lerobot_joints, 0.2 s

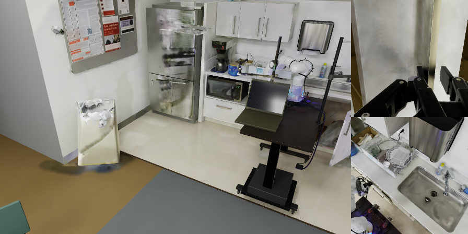R joints 54 85 9 -82 -114 128 69, 387 465 -282, 77 -1 -64, -64 0 -77, 29. Camera -3036 -241 1180, 76 45 -46, 51 -86 0
{"j1.pos": 53.9, "j2.pos": 84.6, "j3.pos": 8.9, "j4.pos": -82.1, "j5.pos": -114.0, "j6.pos": 128.3, "j7.pos": 69.0, "grip.pos": 32}

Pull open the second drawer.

{"j1.pos": 54.2, "j2.pos": 84.2, "j3.pos": 9.1, "j4.pos": -83.0, "j5.pos": -114.0, "j6.pos": 127.9, "j7.pos": 69.7, "grip.pos": 0}
